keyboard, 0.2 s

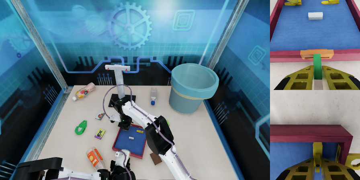R -63 764 404, 1 100 -1, 25 0 97, 7. L -64 769 224, 22 57 79, 96 1 -28, 10. Camera 807, -1 72 69, 100 1 0

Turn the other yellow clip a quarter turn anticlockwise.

R> z13 L> x10
